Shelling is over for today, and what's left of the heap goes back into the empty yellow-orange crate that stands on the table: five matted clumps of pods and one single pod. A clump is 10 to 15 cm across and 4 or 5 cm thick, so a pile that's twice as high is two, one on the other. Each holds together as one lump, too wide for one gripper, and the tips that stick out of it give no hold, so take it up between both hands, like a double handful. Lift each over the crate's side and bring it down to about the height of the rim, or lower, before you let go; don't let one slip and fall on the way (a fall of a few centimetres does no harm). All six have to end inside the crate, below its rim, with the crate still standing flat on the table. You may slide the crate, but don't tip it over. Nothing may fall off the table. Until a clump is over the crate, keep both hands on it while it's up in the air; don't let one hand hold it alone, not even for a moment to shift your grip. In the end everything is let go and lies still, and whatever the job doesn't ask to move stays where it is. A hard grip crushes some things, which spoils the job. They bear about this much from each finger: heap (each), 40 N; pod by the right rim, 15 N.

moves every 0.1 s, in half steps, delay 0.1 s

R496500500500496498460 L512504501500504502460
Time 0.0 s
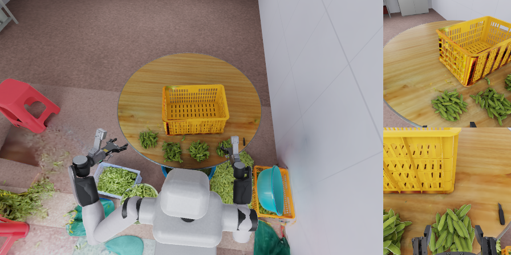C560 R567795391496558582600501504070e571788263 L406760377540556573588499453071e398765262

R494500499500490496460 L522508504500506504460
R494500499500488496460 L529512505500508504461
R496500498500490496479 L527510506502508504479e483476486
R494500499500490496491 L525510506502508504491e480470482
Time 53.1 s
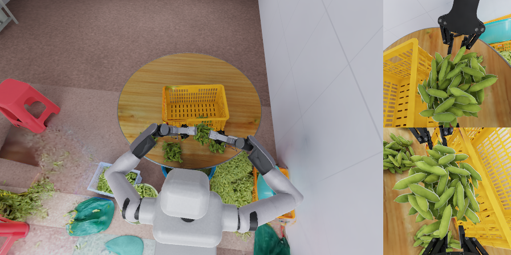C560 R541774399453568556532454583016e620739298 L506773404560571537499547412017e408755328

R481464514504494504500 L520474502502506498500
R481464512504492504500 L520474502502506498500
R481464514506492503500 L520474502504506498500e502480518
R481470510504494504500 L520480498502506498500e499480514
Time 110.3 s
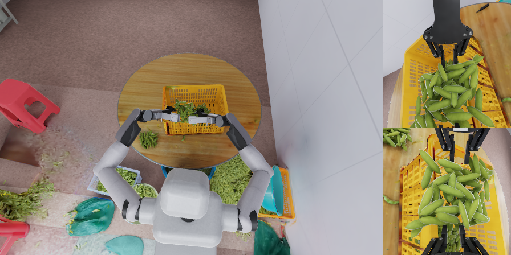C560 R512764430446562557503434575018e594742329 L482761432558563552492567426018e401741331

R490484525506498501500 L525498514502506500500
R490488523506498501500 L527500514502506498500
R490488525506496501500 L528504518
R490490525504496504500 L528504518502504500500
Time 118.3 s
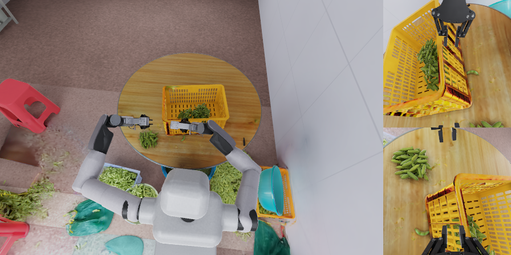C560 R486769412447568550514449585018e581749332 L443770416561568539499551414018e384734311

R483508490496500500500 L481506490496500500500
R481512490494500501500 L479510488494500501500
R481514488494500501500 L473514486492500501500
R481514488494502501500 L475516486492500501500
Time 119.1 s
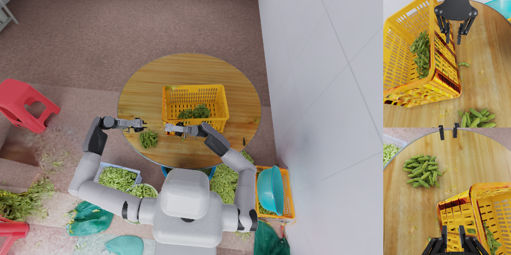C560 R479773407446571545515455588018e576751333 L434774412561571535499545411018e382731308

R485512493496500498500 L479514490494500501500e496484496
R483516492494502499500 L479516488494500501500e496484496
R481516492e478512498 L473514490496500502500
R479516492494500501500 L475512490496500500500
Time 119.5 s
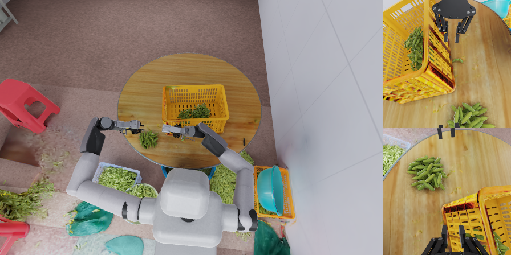C560 R475776406447572544515457589018e573752333 L430777410561572533499543410018e381730307

R479518490492500501500 L475516488494500501500
R481516492 L475518486492500501500
R481518490496500500500 L475518486492500501500
R487516491 L481514490
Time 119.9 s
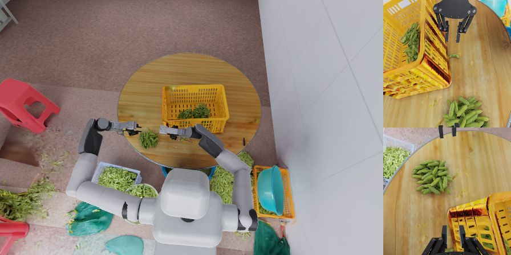C560 R471779403446574541515461591018e570754333 L425780408561573530499539408018e381730306

R489518495496502500500 L483516492
R487522495 L483520490496500500500
R483526494496500500500 L481524490
R483526494 L481524490494500501500e498490502
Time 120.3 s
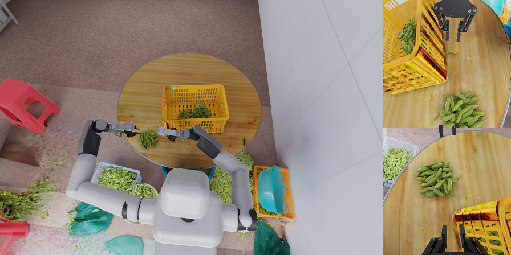C560 R468783402445574539515463592018e567755332 L421783407560574530499538407018e381730306

R485526493496502498500 L481526490e498490502
R485526493 L480520496
R486524495496500500500 L480518496498500500500
R489520495 L484516496
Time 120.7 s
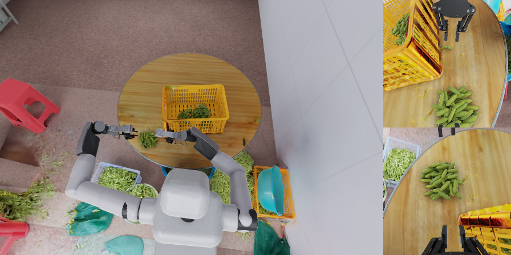C560 R465787401446575537515465592018e565757332 L417788405560575528499536407018e381729306

R490522497 L489520493
R488526497e494500501 L491526493496500500500
R489530495498500498500e494500501 L489528493
R492528499 L489528495
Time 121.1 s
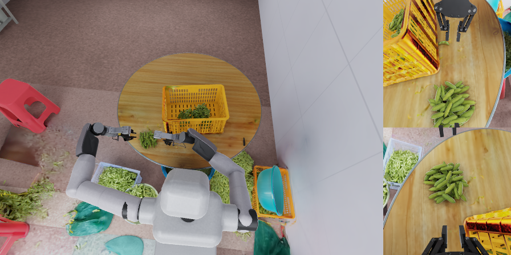C560 R462792400445576536515466593018e563758331 L415792404560575526498534406018e381730307

R490526499498502500500 L487528495498500500500
R487528495 L487528495
R489528495 L488526497
R492524497 L490522497498498500500
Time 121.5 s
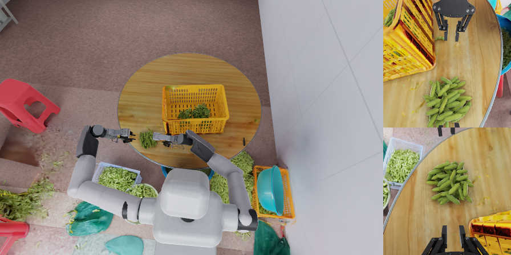C560 R460797399445575536516467593018e561760330 L413798403560576526498533406018e382731307

R494522499e496496502 L492520499e503494508
R492520499498500498500e496494504 L492520499e503494510
R496518502 L490516499498500500500
R494514501 L492512501
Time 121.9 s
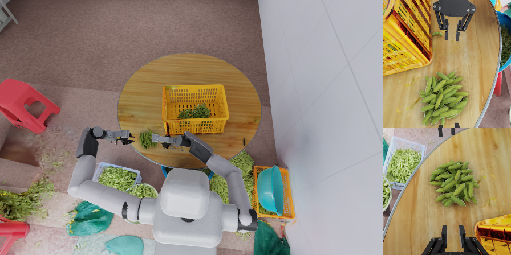C560 R458801398445576535515468593018e560760330 L411802403560576525499532405018e382731308

R496514498 L496512498
R496516498 L496512496
R496516500 L496512496
R496514500498500500500 L496512496
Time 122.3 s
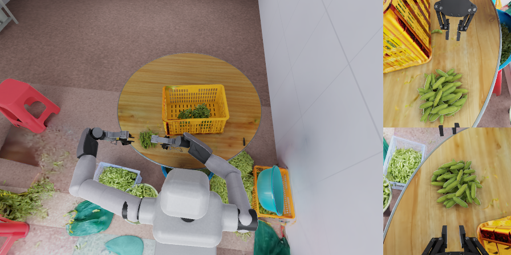C560 R457803398445576535515468593018e559760330 L410804402560576525499532405018e383732309

R498512500e501492506 L496510496
R498510500e503492506 L498510498
R502508504 L498508500
R502510504 L498508500498500500500e503494510
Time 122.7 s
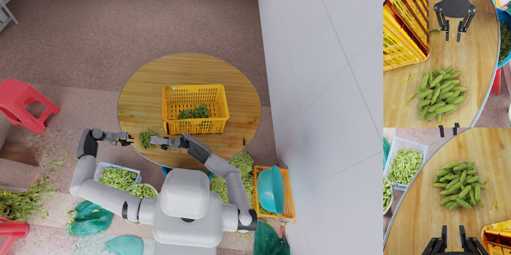C560 R456805398445576534515469594018e559760330 L409806402560576525499532405018e383732310

R498510502 L496508500e503492510
R498510500 L496506502
R498510498 L496506502
R498510500 L498506502
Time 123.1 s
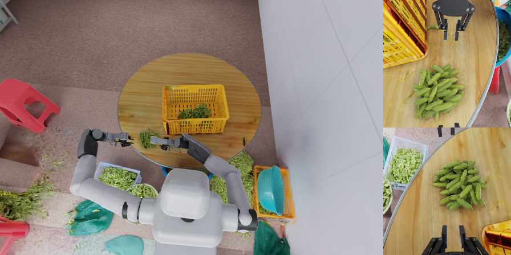C560 R455807397445576534515469594018e558760330 L408808401560576524498531405018e383732311

R498510500e499492506 L498506500
R498510500e499490508 L498508500
R502508504 L498506500
R505506506
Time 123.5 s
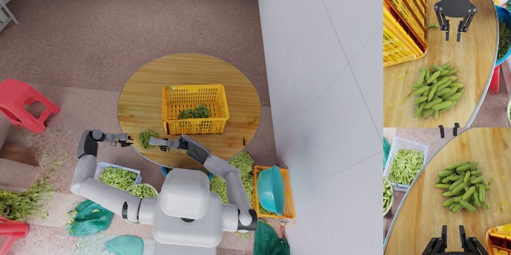C560 R454809397445576534515469594018e558760330 L407809401560576524498531405018e384732311

R504502504
R502500504
R502500504
R502500504
hold
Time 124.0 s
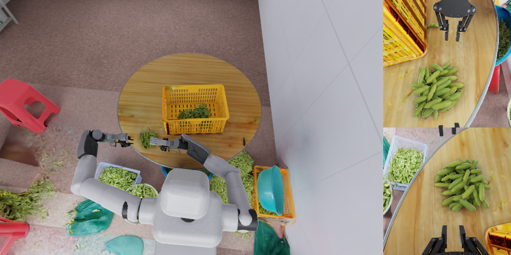C560 R454809397445576534515469594018e558760331 L407809401560576524498531405018e384733312

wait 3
R507502507500498500500 L501502512
R515506513502496500500 L500506524502496500500
R522508518502494498500 L503504530
R524510520502494498500 L501504530504496500500
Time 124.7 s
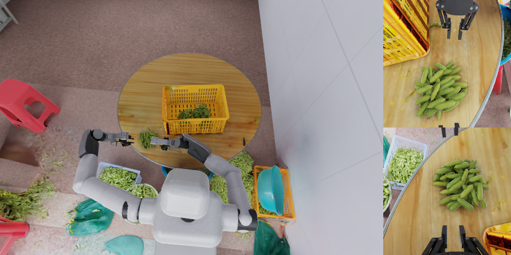C560 R456810399444576533512468594018e559759331 L407810405560576526501532405018e385734314

R522506524504494498500 L503504530504496500500
R522508518504496498500 L500504524502496502500
R520510518504496498500 L502506526504496502500
R518514518504494500500 L503510528504494500500
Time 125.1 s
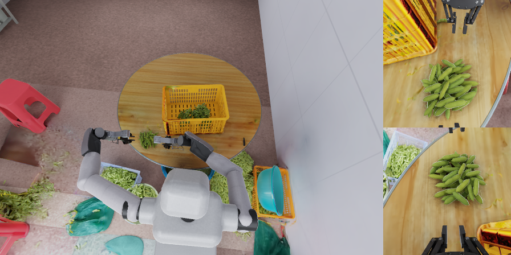C560 R459811402443576533508465594018e561757332 L408812410559575530503534406018e388736317

R520514520504494498500 L504514526504496500500
R522516520502494498500e509484509 L504514524504496500500
R520514520504494498500 L504516524502496500500
R520512520504496498500 L502514518502496502500
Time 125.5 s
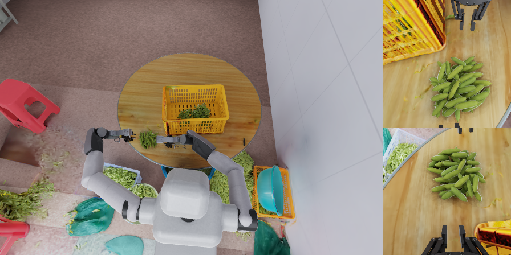C560 R462814406442575532503463593018e561755333 L409815415558574533507536407018e391738320

R511516513504496498500 L505516510
R507524511504494498500 L504524502502496500500
R501526508502494500500 L506532499502496500500
R501526508502494500500 L504534498502496500500
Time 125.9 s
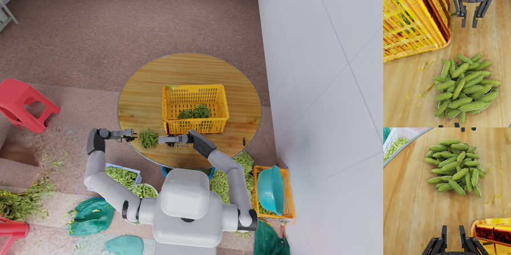C560 R464817409441575531499461592018e561755334 L410819418557574537510539408018e392740321

R503526508504494498500 L506532497502496500500
R503524506502494498500 L504528496502498502500
R500514502 L513516493
R500508502 L525506488
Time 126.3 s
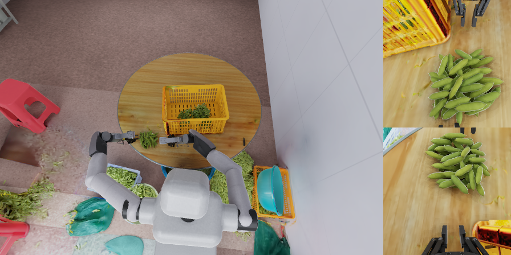C560 R464821410441575530496460591018e558755334 L411824417556573540512541409018e392742320

R498506502 L527502485
R498506502 L525502484
R498506502 L529502483
R498506502 L531504483
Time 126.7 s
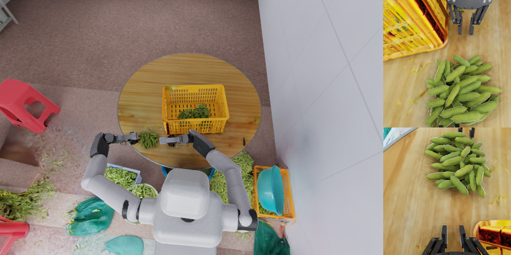C560 R464822411441575530496460591018e557755334 L416823415555573540512541410018e389741317

R498506502 L523502488
L523502486
R498502498 L525502486
L525504486
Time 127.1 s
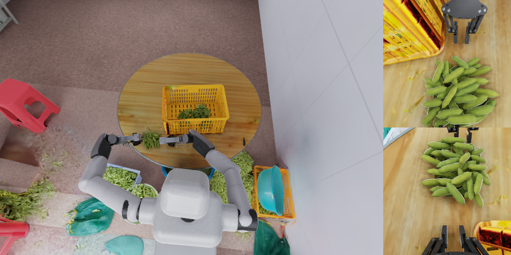C560 R464823411441575530496460591018e556754334 L421824413555573540512541409018e388740315

R496502498e501492506 L523502488
R496502498e501490506 L519502488
L519502488
L517502490
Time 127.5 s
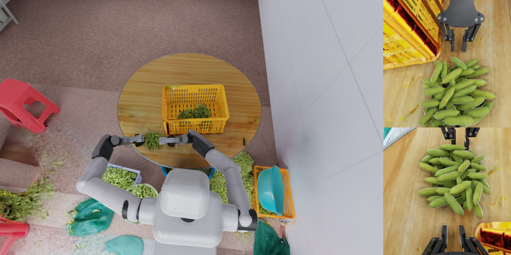C560 R463823411441575530495460591018e556754335 L425824412556573540512541409018e387739313

R498500500 L515502491
L515502491
L513502491
L509502493
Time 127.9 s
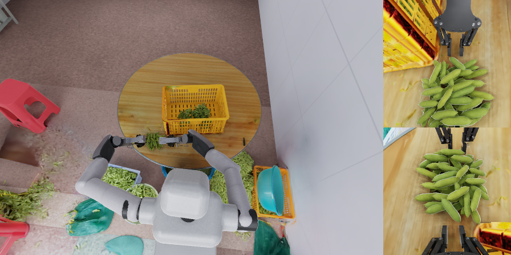C560 R463823411441575530495459591018e556753335 L427824411556573540512541409018e386739312

R496502498 L510502495
R492502499 L510502495
R490500499 L512502495
R490500499 L510502495
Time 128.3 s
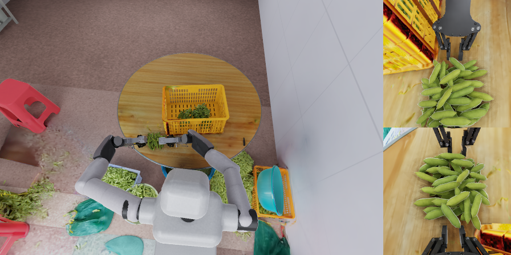C560 R462824411441575530495460591018e555753335 L429824410556573540512541409018e386738312

R490500501 L509502493
R490500501 L510502495
R490500501 L510502495
R490500501 L512502495
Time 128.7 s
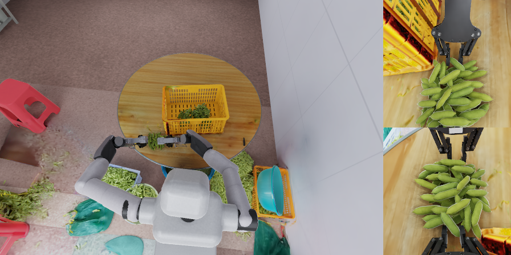C560 R460824411441575530495460591018e553753335 L430824410555573540512541409018e386738312

R488498499 L514502495
R486496497 L515502493
R484496497 L517502492
R484496496 L517502492
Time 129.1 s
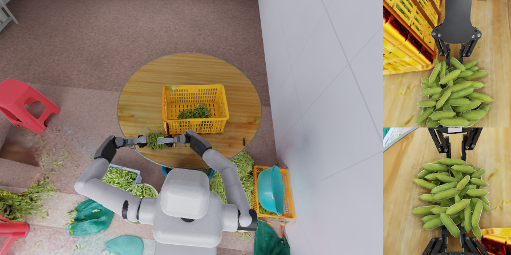C560 R460824411442575530496460592018e552753335 L430824410554573541513541410018e386738312

R486494495 L519502492
R485494493 L519502490
R485496493 L519502490
R485494493 L519502492
R485494493 L519502492
R485496493 L519502492
R485494493 L519502492
R485494493 L519502492
R485496493 L519502492
R485494493 L519502492
R485494493 L519502492
R485494493 L519502492
R487486487 L521492484
R490476481 L524482478
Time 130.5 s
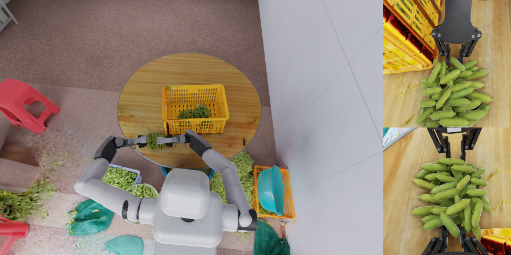C560 R460824411443576531496460592018e553753335 L430823410554574541513541410018e385737311

R490468479 L524474478
R490464479 L524472480
R488462479502498504500 L524470480
R488460479 L524470480502506498500
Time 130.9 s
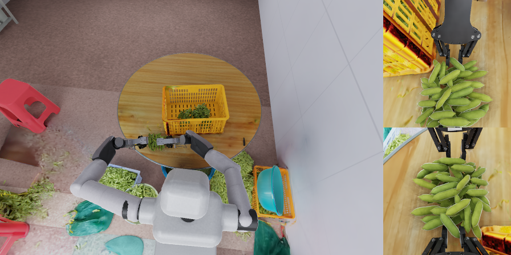C560 R461820407443576531496460592018e558753335 L431819406554574540513540409018e383735308

R488460481 L524470480502506496500
R487470487 L523478486
R489468491502500504500 L525478490
R493462491 L529472491
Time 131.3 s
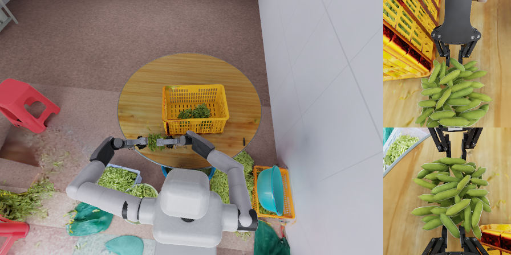C560 R462817405444576532497460591018e562753335 L432815404554574541512541410018e381732305

R493458489503498506500 L529466491500506498500
R493458487 L531466489500508498500
R495458486502498504500 L531466487502508498500
R495458488 L531466487502506496500
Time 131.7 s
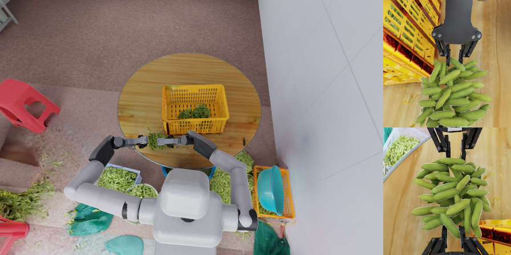C560 R464811404444576533498459591018e566752335 L434810403554573541511542410018e380730304

R495458486502500504500 L531468487500506496500
R491468489 L527476489500506498500
R489468491 L527476489500508498500
R493464489 L529472489500508498500
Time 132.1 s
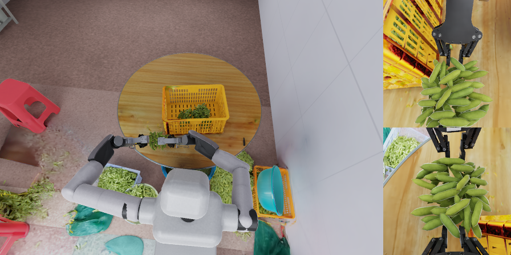C560 R465807403444576534499458591018e569751335 L435806402555573541511542410018e379728302

R495458490 L533466489502508496500
R495458488502498504500 L533466489500508496500
R495458488 L531466487500508498500
R497458488502500504500 L533466487502508498500
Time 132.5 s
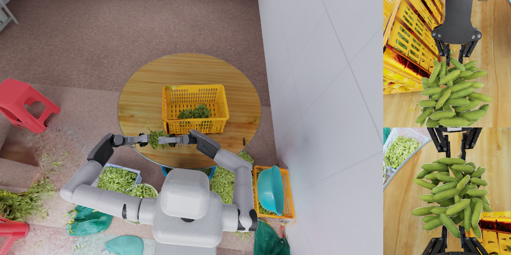C560 R468801402444576535500458591018e572750335 L437800402555573540509543410018e379726301

R497458488 L533466487500508496500
R491468491 L527476489500506496500
R491468491 L527476489500506498500
R495464488502498504500 L531472487500508498500
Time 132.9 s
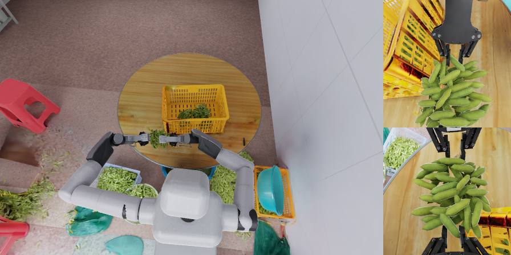C560 R469797401445575536501458591018e574748335 L439796401555573540509543410018e378725300

R497458490 L533466489502508496500
R497460488 L533466487500508496500
R497460488502500504500 L533466485500508498500
R497458488 L533466487500508498500
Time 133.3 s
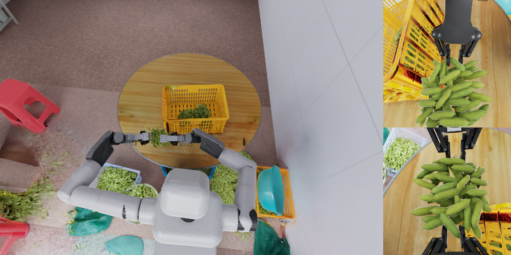C560 R472791400445575537503457590018e577747335 L442790401556573540507544410018e378724299

R497460488 L533466487500508498500
R493468491 L529476487500506496500
R487480491 L523488488500506496500
R485486491 L521494488500506498500
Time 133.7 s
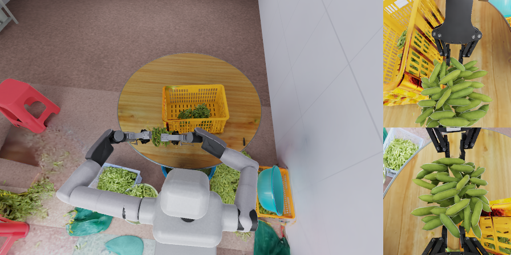C560 R473788399445575538503457590018e579746335 L443787400556572540507544410018e378723299

R485486491 L521494488500506498500
R485488493 L521494490500506498500
R485488493 L521496490500506498500
R485488493 L521496490500506496500
R485488493 L521494490500506496500
R485488493 L521494490500506498500
R485488493 L521496490500506498500
R485488493 L521496490500506498500
R485488493 L521496490500506496500
R485488493 L521496490500506496500
R485488493 L521496490500506498500
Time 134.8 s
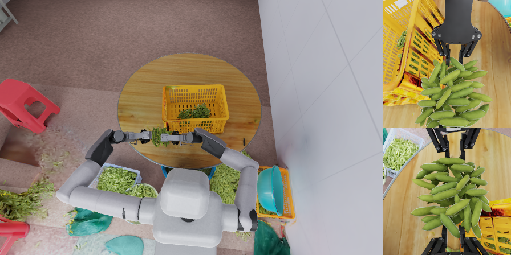C560 R473788399445575538503457590018e579745335 L443787400556572540507544410018e378723299

R493478495502498504500 L528486493500508498500
R500468496 L536476495500508498500
R504462498504500504500 L538470496502508498500
R504462498 L540470496502510496500
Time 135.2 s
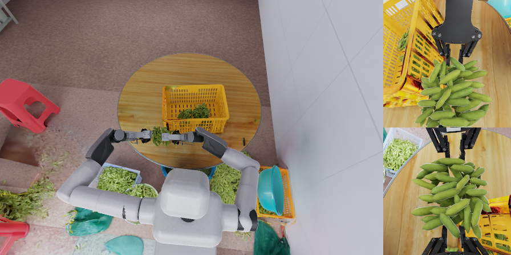C560 R475784400446574539505456590018e580745335 L445784401557572540506545411018e378723299

R502464496 L538470494502510496500
R502462498504498502500 L538470494502508498500
R504464496504500502500 L540470494500508498500
R504464496 L540470494500510498500
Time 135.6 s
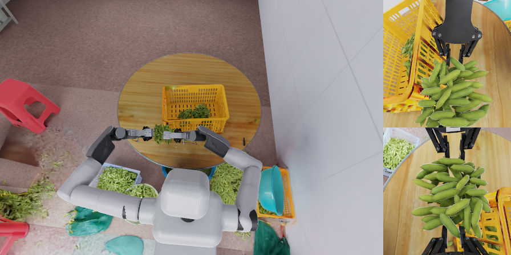C560 R478779400447574541506455589018e583743334 L448779402557572540505545411018e378723301

R498472496 L533478493502508498500
R498472498502498504500 L534480495502508498500
R502470498504498504500 L538476496502508498500
R504466500504498504500 L540472498502510498500
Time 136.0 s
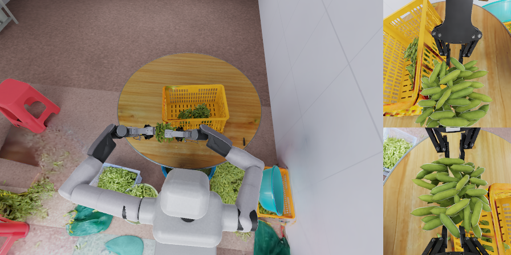C560 R481776401447573542507454588018e585741334 L451775403558571540504547412018e379724302

R504466500504498502500 L540472496502510498500
R504466500504500502500 L538472498502510498500
R502466500 L538472498502510498500
R502466500504498504500 L538474496502508498500
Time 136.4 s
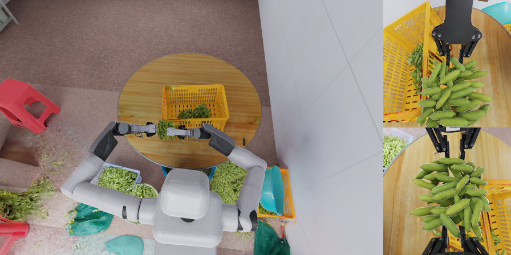C560 R484771403448573544509453588018e587739334 L454770405559570540502548412018e380724305

R504464502506498503500 L540472496504508498500
R498474496 L533482493502508498500
R498480502504496502500 L532486499502508498500
R501480510506496501500 L535488505504508498500
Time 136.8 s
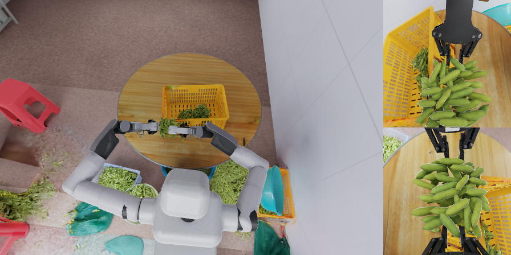C560 R487768404448572547509451586018e589738333 L457767407559569541501550413018e381725307

R503480516508496501500 L539484508506508497500
R503480516508498501500 L539484510506508497500
R504480518508498501500 L539484512506508497500
R504478518508498501500 L539484512506506497500
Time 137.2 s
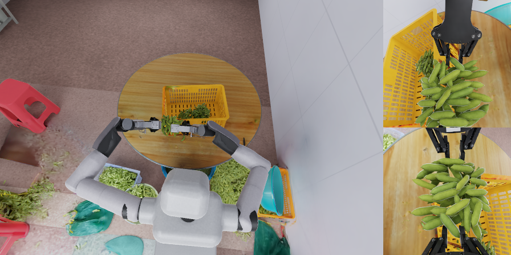C560 R490766408449570550509447584018e590736333 L460765411560568543500553415018e382726311

R506478518508498501500 L539484512506506497500e514518521
R504478518508496501500 L539484510508508497500e514520521
R497484506506496501500 L532492499504508496500
R497486508506496501500 L530496501502506496500
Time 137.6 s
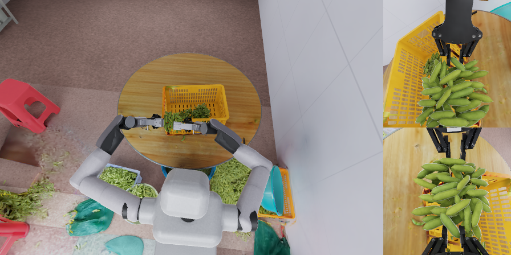C560 R493764412449568553510444582018e591735333 L463763415560565546500557418018e384729314

R497486516508496501500 L533494511504506498500
R502488520508496501500 L536492515506506497500
R502486520508496501500 L538492515506506497500
R502488520508498501500 L538494515506506497500
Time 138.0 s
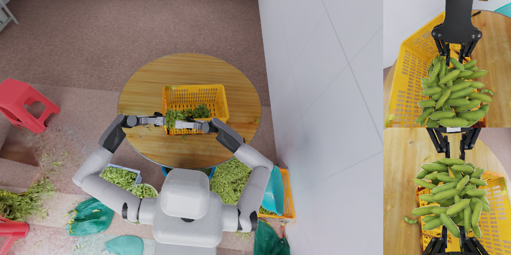C560 R496763417449566555509440580018e592735332 L466762420561564548501560420018e386730317

R502488522508498501500 L536492515508506497500
R500488520508496501500 L536492515508506497500
R502488520508496501500 L538492515506506497500
R497488510506496501500 L533494505504506498500
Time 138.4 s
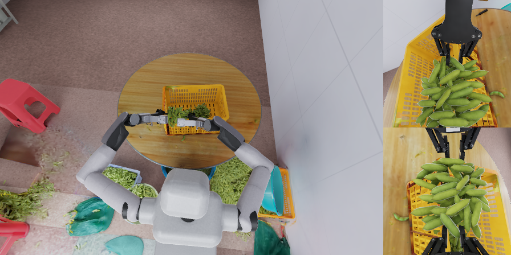C560 R499762422450564559509437577018e592735332 L469762425561561551501563423018e389731321

R495488511504496502500 L531494507504506498500
R497490516506496501500 L531494513504506498500
R500490520506496501500 L534494517504506498500
R498490520504496502500 L534494517504506500500
